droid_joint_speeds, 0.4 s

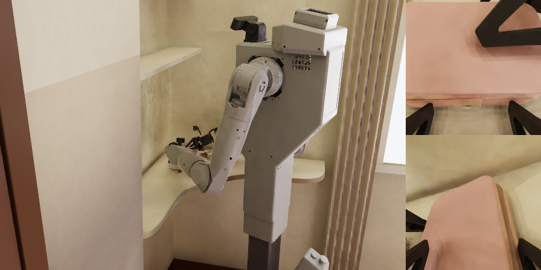R joints 4 -15 5 92 -28 -34 25, 587 -150 53, 68 60 -42, 40 -78 -47, 90. L joints 11 15 -33 -84 -3 26 38, 561 -61 22, 35 -73 -59, -90 -44 1, 75. Camera -704 1462 891, 56 -76 -34, -81 -59 0

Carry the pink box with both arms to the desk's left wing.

[0.03, -0.02, -0.01, 0.20, -0.01, -0.16, -0.03, 0.01, -0.09, 0.05, 0.07, -0.27, 0.00, 0.22, -0.02, 0.15]
